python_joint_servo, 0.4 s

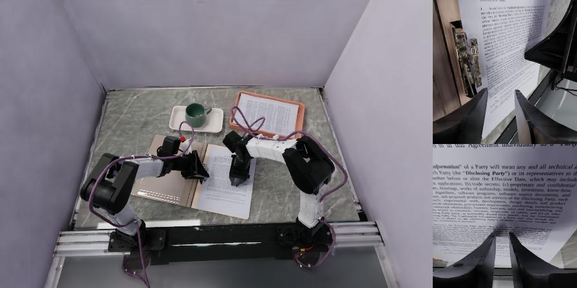R joints 39 110 67 -44 -5 53, 222 -68 17, -1 10 -99, -24 -97 -10, 18. L joints -24 95 38 6 40 -35, 243 63 51, 17 -78 -61, -15 -63 76, 35. Camera -180 31 957, 53 -2 -85, -3 -100 1
right.servo_j([0.684, 1.921, 1.170, -0.761, -0.082, 0.928])
right.gripper.move(0.018)
left.servo_j([-0.423, 1.664, 0.658, 0.103, 0.693, -0.610])
left.gripper.move(0.035)

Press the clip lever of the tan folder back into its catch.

right.servo_j([0.682, 1.965, 1.112, -0.647, -0.064, 0.921])
left.servo_j([-0.427, 1.681, 0.569, 0.219, 0.682, -0.612])
